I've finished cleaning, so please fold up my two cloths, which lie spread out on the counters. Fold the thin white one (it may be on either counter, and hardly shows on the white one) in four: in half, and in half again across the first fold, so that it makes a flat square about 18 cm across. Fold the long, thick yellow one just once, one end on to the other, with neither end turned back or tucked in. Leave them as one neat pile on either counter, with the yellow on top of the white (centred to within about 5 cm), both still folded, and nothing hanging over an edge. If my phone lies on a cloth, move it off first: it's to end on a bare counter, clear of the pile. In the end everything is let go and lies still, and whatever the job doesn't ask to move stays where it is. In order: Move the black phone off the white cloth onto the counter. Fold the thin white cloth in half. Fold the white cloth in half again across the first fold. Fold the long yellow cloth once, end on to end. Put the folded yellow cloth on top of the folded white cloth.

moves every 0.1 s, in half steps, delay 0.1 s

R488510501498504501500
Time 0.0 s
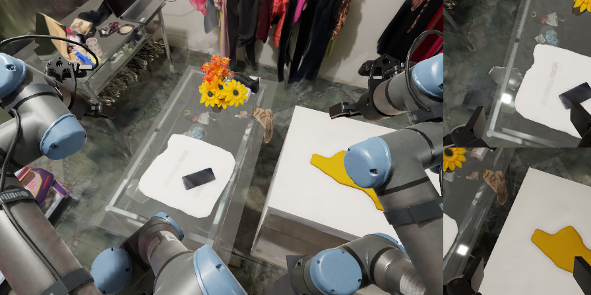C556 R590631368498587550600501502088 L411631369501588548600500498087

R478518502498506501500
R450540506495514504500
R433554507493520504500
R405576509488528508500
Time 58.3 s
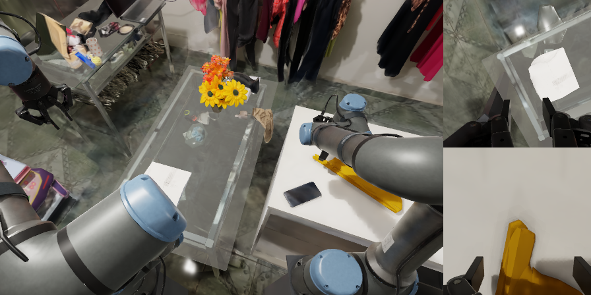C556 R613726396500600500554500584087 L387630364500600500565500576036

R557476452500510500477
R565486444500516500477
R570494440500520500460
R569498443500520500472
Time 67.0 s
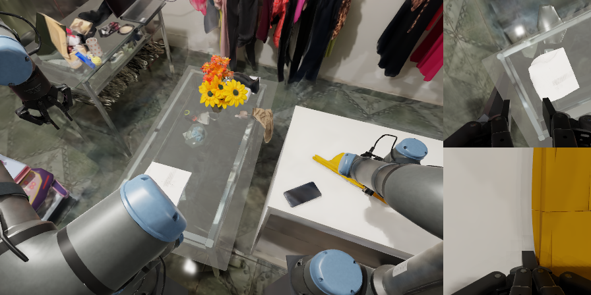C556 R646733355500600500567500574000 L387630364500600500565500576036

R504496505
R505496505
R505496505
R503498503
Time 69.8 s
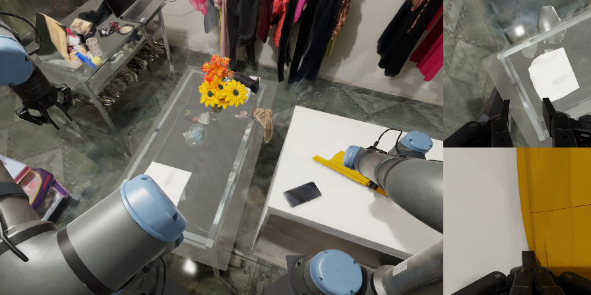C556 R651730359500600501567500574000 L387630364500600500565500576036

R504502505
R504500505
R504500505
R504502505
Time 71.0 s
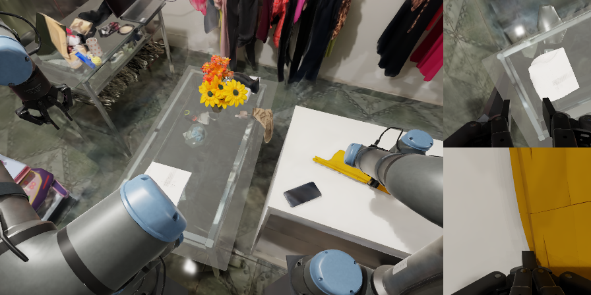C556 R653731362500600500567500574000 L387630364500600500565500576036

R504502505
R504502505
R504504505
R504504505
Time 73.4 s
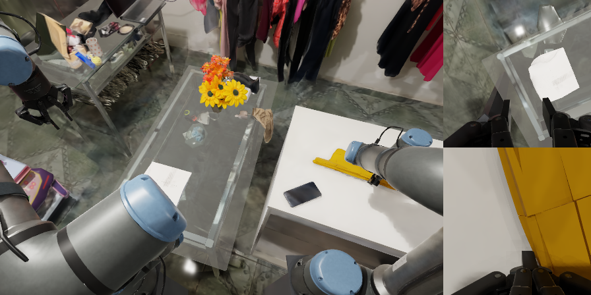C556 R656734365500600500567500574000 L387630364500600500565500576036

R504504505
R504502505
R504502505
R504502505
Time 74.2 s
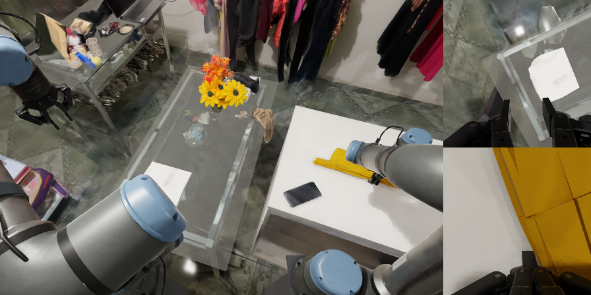C556 R657735366500600500567500574000 L387630364500600500565500576036

R504502505
R504502505
R504502505
R503502503
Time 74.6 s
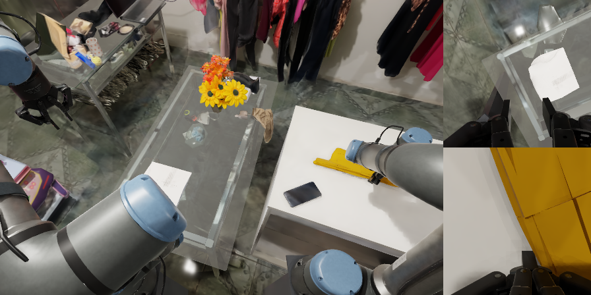C556 R658736367500600500567500574000 L387630364500600500565500576036

hold
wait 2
R499496498
R498490494
R496470495500502500500
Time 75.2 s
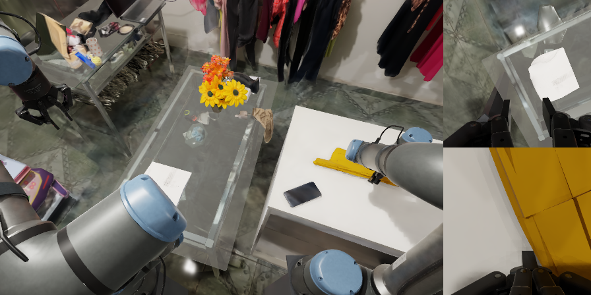C556 R658735367500600500567500574000 L387630364500600500565500576036

R496454495
R499446511500518500514
R499450525500530500509
R498468544500552500527
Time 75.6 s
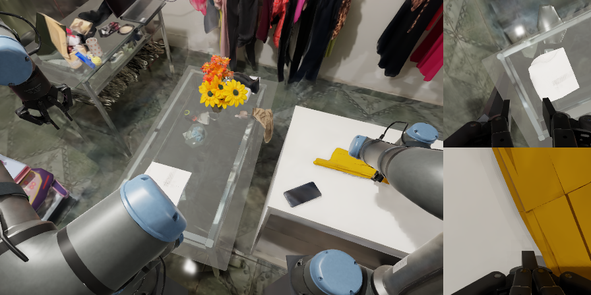C556 R657727368500600500574500568012 L387630364500600500565500576036

R498484551500562500515
R498496557501572502535
R497500555501574502523
R496500557500574500535
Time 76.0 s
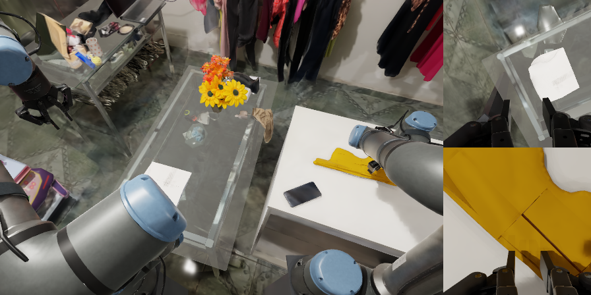C556 R657725377499600501595500532038 L387630364500600500565500576036

R496502557500576500525
R496502557500572500536
R496504553500572500527
R496510545500556500524
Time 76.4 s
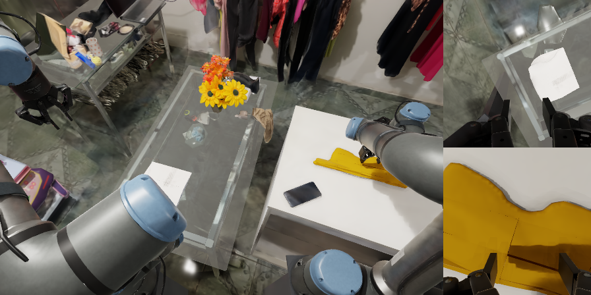C556 R657725387500600501599500486075 L387630364500600500565500576036

R497516534500544500512
R499518517500520500507
R498516509500510500500
R499510502
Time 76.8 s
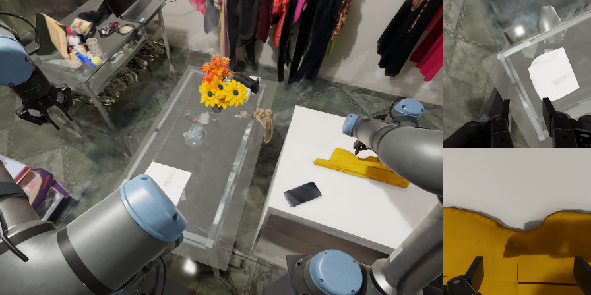C556 R657728392500600501595500468088 L387630364500600500565500576036

R498506501
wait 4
R500502500
R500504500
R499506498498502501500
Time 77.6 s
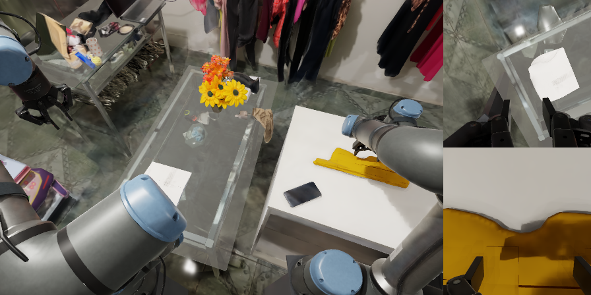C556 R656729392500600501594500467088 L387630364500600500565500576036

R499506498
R499504498
R500504500
hold
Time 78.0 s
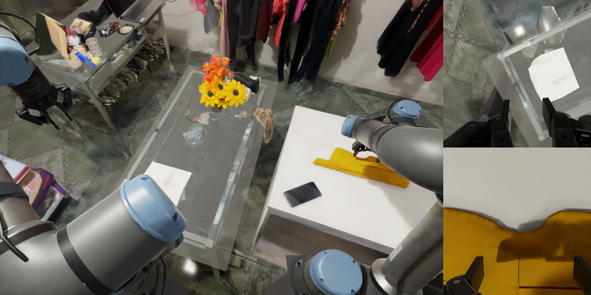C556 R656730391500600500594500466088 L387630364500600500565500576036

R500506500500502500500
R500504500
R499506498
R499506498
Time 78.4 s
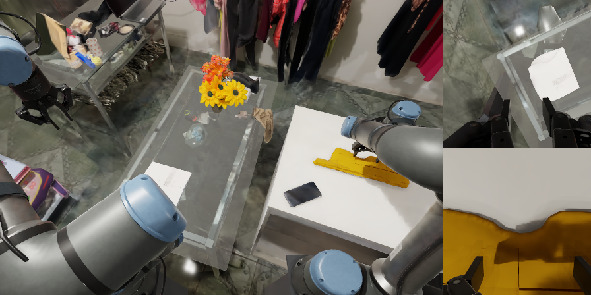C556 R656731391500600500594500465088 L387630364500600500565500576036

R499506498500502500500
R500506500
R499504498
R500506500
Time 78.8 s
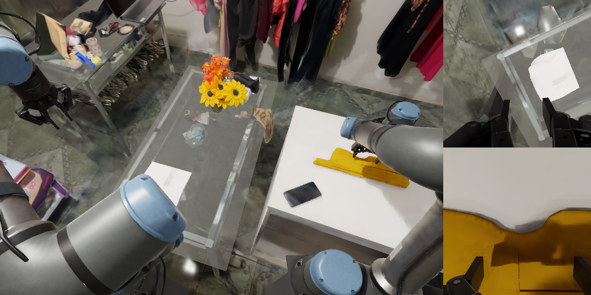C556 R656732391500600500594500465088 L387630364500600500565500576036

R499504498
R500504500
R500504500
R501506502
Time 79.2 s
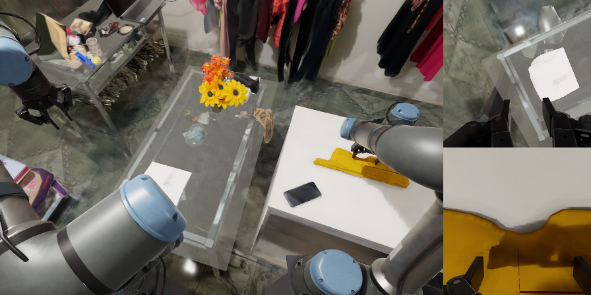C556 R656733391500600500594500465088 L387630364500600500565500576036

R500506500
R500506500
R500504500
R500504500
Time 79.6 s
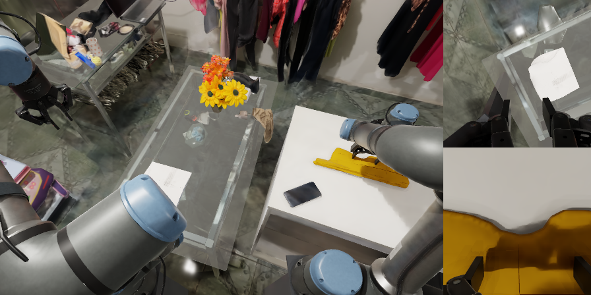C556 R656734391500600500594500465088 L387630364500600500565500576036

R500504500
R500506500
R500506500
R500506500
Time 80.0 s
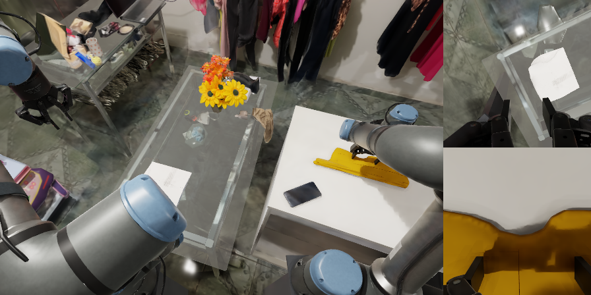C556 R656735391500600500594500465088 L387630364500600500565500576036

R500506500
R500506500
R500506500
R500506500
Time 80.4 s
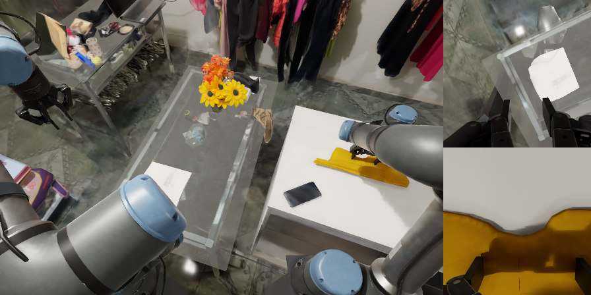C556 R656735391500600500594500465088 L387630364500600500565500576036

R500500500
R500500500
hold
hold
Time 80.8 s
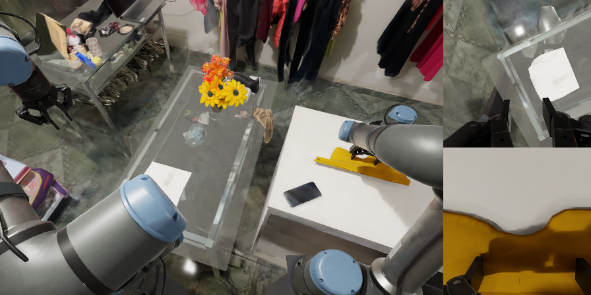C556 R656736391500600500594500465088 L387630364500600500565500576036

hold
hold
hold
R503498495
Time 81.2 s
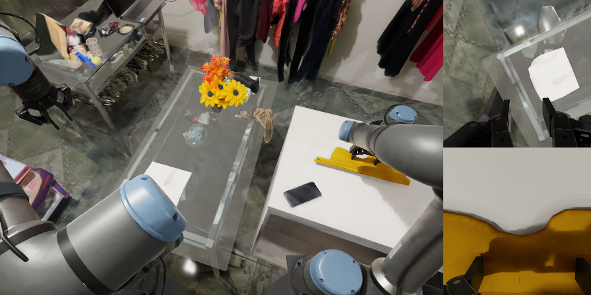C556 R656736391500600500594500465088 L387630364500600500565500576036

R505500490
R513502480
R515504473
R516504470
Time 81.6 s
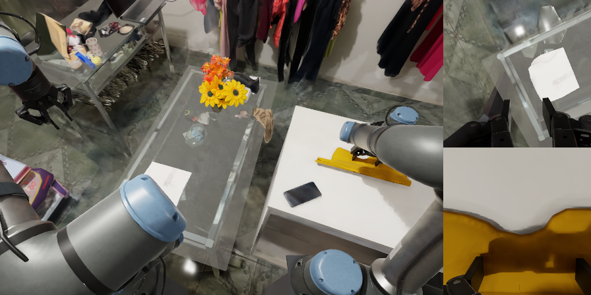C556 R658736388500600500594500465088 L387630364500600500565500576036

R515502471
R516500470
R516500468
R516500470
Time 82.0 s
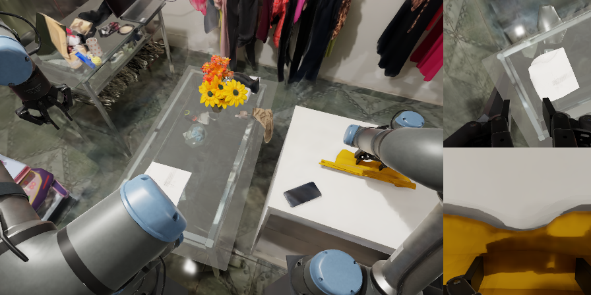C556 R660736383500600500594500465088 L387630364500600500565500576036

R515502471
R516502470
R516504468
R516502470
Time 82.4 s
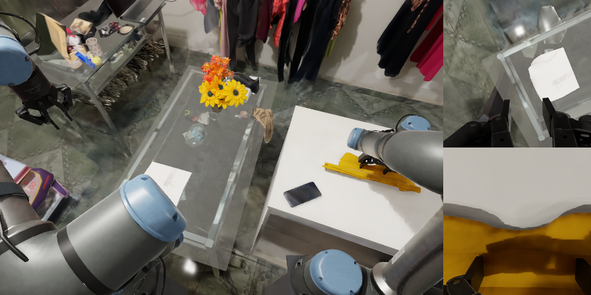C556 R663737379500600500594500465088 L387630364500600500565500576036

R516502468
R516502468
R515502466
R514502469
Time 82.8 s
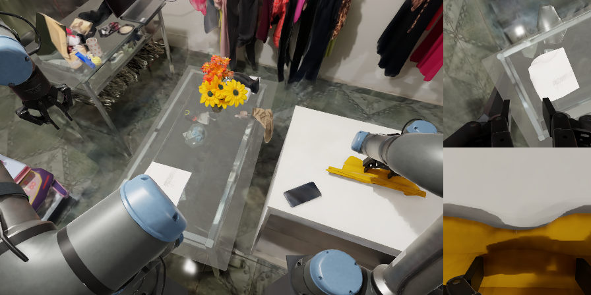C556 R666737374500600500594500465088 L387630364500600500565500576036

R510500478
R509500481
R509500481
R510502476
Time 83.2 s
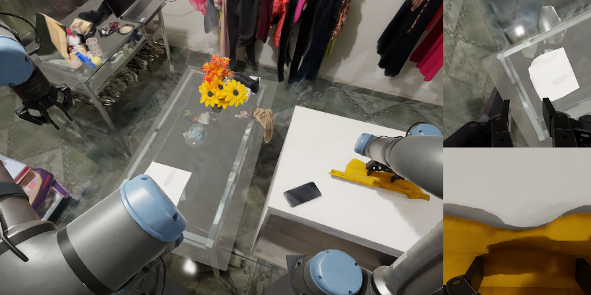C556 R668737370500600500594500465088 L387630364500600500565500576036

R510502478
R509502481
R507500481
R506500484
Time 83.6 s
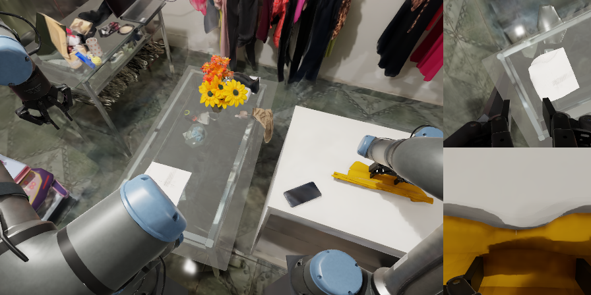C556 R670737367500600500594500465088 L387630364500600500565500576036

R506502484
R506502486
R504502486
R505500488
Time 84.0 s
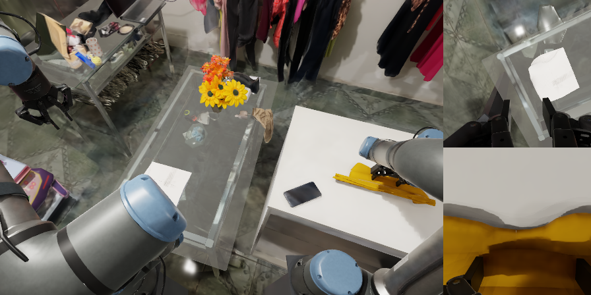C556 R671737365500600500594500465088 L387630364500600500565500576036

R503502489
R503500489
R503500489
R504500491
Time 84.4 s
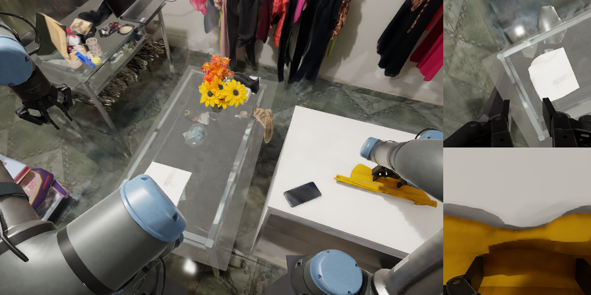C556 R671737364500600500594500465088 L387630364500600500565500576036

R504502491
R502502491
R502502491
R502502493
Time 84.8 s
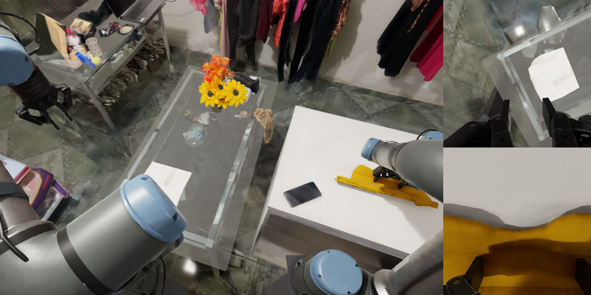C556 R672737363500600500594500465088 L387630364500600500565500576036

R502502491
R502502491
R502502491
R504502491
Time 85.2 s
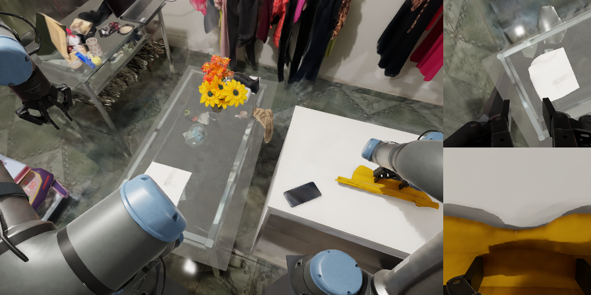C556 R672737362500600500594500465088 L387630364500600500565500576036

R504500491
R504500491
R500500492
R500502494
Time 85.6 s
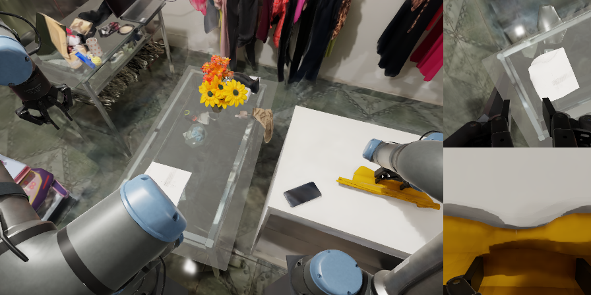C556 R673737362500600500594500465088 L387630364500600500565500576036

R499502496
hold
hold
R500500500
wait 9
R501500504
R502500508
R507500517
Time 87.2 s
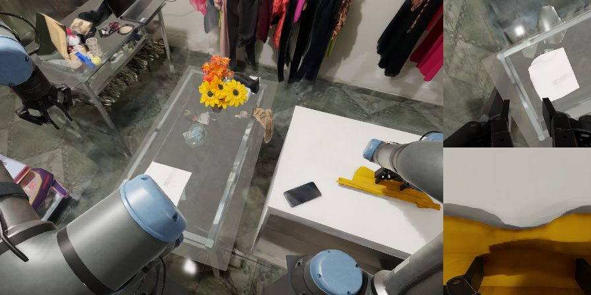C556 R673737362500600500594500465088 L387630364500600500565500576036

R509498524
R511498530
R509498531
R509498533
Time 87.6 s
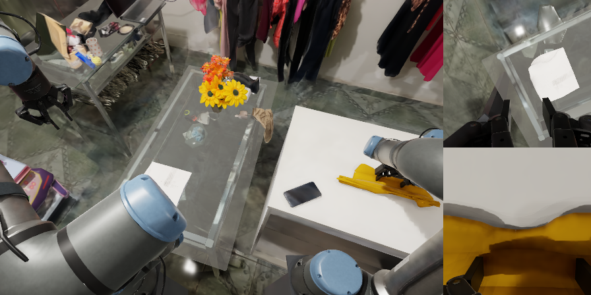C556 R675737366500600500594500465088 L387630364500600500565500576036

R509498533
R511498532
R511498532
R511498532
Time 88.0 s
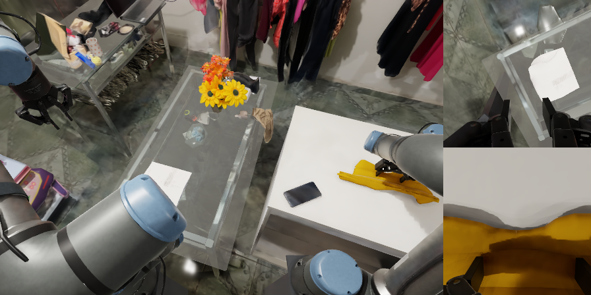C556 R677736371500600500594500465088 L387630364500600500565500576036

R511498532
R511496530
R509496531
R507496523
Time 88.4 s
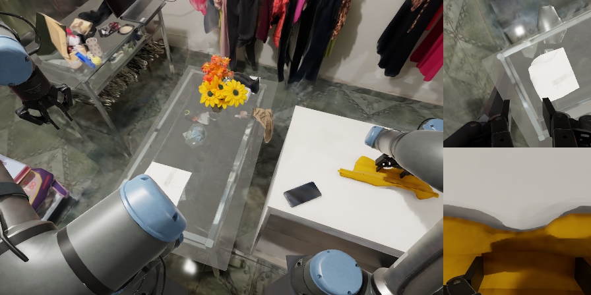C556 R679736377500600500594500465088 L387630364500600500565500576036

R505498517
R502500508
R502500506
hold
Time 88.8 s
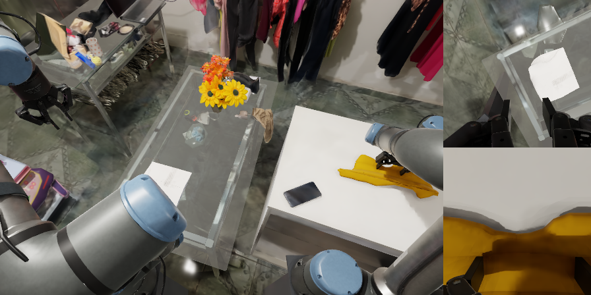C556 R680736378500600500594500465088 L387630364500600500565500576036

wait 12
R500490500
R500478500
R495458497
R492444494
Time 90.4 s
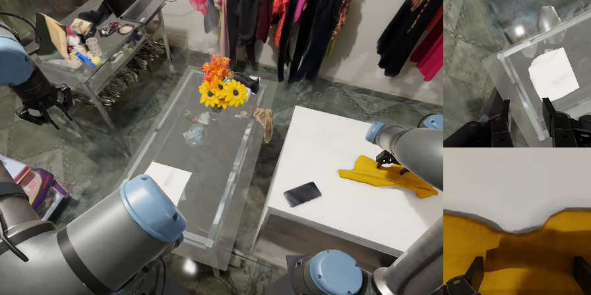C556 R679733379500600500594500465088 L387630364500600500565500576036

R474446481
R460458470
R444476458
R444482456
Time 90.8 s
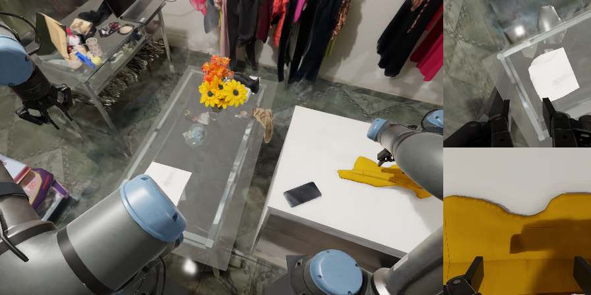C556 R673725374500600500594500465088 L387630364500600500565500576036

R454490463
R468492474
R484496488
R492496494
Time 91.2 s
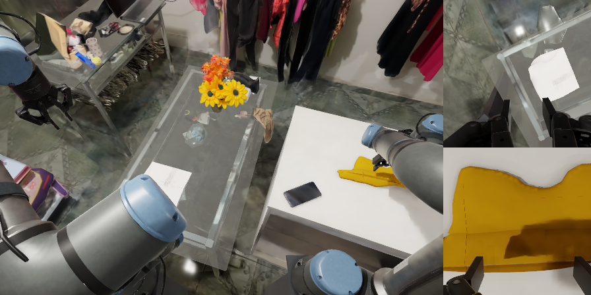C556 R667724369500600500594500465088 L387630364500600500565500576036

R499500498
R499500498
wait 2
R502500499
R503502497
R503504497
R503504497
R503506497
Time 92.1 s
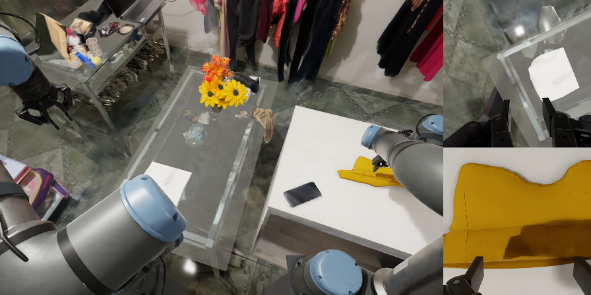C556 R667724369500600500594500465088 L387630364500600500565500576036

R505506496
R503506497500498500500
R503506497
R503506497
